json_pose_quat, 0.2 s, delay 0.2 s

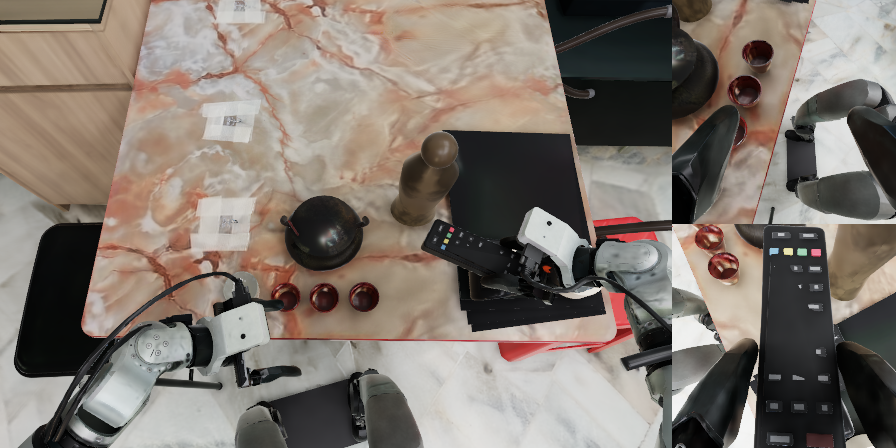R 252 -307 484, 38 48 -79, 74 -67 -5, 49. L 232 15 465, -1 -76 -66, -100 0 2, 74. Camera 144 -33 1080, 35 -9 -93, -25 -97 0
{"right": {"position": [0.252, -0.307, 0.484], "rotation": [0.154, -0.867, -0.376, -0.287], "gripper": 0.049}, "left": {"position": [0.232, 0.015, 0.465], "rotation": [0.300, 0.647, -0.640, 0.287], "gripper": 0.074}}

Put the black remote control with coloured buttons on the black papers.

{"right": {"position": [0.284, -0.391, 0.466], "rotation": [0.047, -0.936, -0.125, -0.324], "gripper": 0.007}, "left": {"position": [0.232, 0.014, 0.469], "rotation": [0.304, 0.644, -0.638, 0.294], "gripper": 0.075}}
